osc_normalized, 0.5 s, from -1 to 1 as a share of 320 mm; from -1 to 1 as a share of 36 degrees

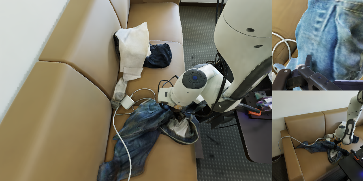R 410 92 118, -2 0 -100, -60 80 1, 89. Camera 568 312 789, 5 -44 -89, -100 -9 -1

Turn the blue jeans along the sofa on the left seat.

[-0.002, -0.001, -0.041, 0.000, 0.000, 0.000, -1.00]
